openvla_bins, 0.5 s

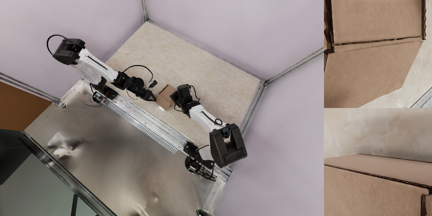R 80 -83 806, -30 -34 89, 59 67 45, 0. L -51 -55 789, 75 41 52, 48 21 -85, 0. Camera 819, 0 -30 -96

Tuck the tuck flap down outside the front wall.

128 128 128 128 128 128 0 139 138 128 131 128 125 0
